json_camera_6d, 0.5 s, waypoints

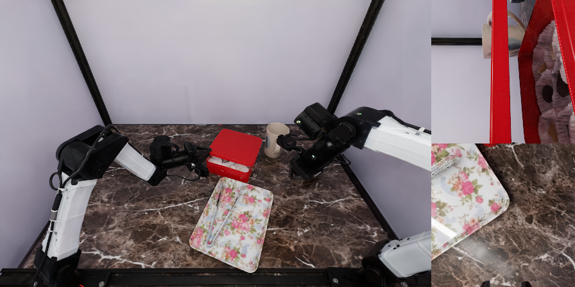R 239 93 623, -20 55 81, 82 -36 44, 22. L -27 33 804, 92 -21 35, -5 79 61, 13. Camera 658, 0 -76 -65
{"right": {"position": [0.239, 0.093, 0.623], "rotation": [-0.535, -0.756, 0.376, 0.821, -0.361, 0.443], "gripper": 0.022}, "left": {"position": [-0.027, 0.033, 0.804], "rotation": [0.399, 0.572, -0.717, -0.051, 0.794, 0.606], "gripper": 0.013}}

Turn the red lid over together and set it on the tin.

{"right": {"position": [0.246, 0.108, 0.620], "rotation": [-0.564, -0.702, 0.434, 0.812, -0.378, 0.445], "gripper": 0.022}, "left": {"position": [-0.025, 0.034, 0.810], "rotation": [0.377, 0.599, -0.706, -0.066, 0.778, 0.625], "gripper": 0.000}}
